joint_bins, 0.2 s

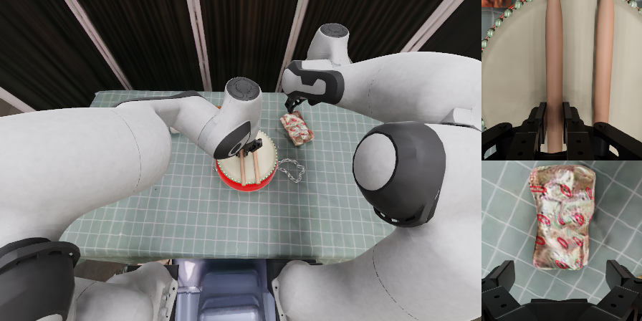R joints -23 26 20 -110 -12 134 114, 624 -289 131, 0 0 -100, -43 90 0, 85. L joints -10 7 -27 -132 5 138 -88, 417 -57 159, -1 0 -100, 6 -100 0, 14. Camera 120 -47 847, 36 -1 -93, -1 -100 1

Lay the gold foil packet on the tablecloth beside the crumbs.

132 139 123 130 124 136 130 255 128 128 128 128 128 128 128 79
